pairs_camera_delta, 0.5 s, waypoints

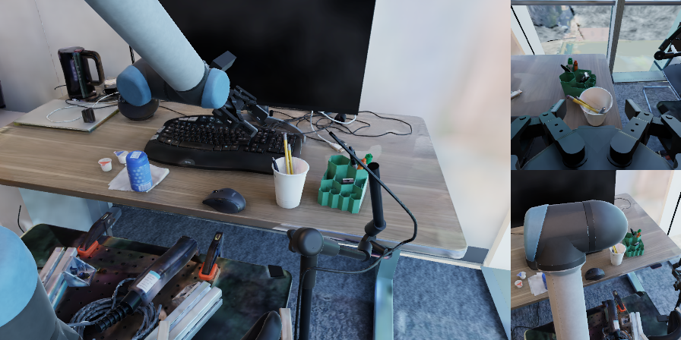R 8 -107 849, 80 59 8, -28 50 -82, 85. Camera 561, 0 -85 -53

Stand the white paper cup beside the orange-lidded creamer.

position x=+19 y=+92 z=+50 rotation rx=+0.0 ry=+0.0 rz=+0.1 grip=+1
